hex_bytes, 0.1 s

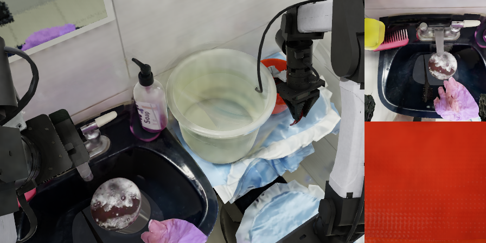R 297 742 447, 19 89 -42, 90 1 43, 22. L -196 404 172, -25 89 39, 86 2 51, 94. Camera 825, 0 87 50, 100 0 0

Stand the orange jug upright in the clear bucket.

7B485972C7BD804787FFF800800800800800800000
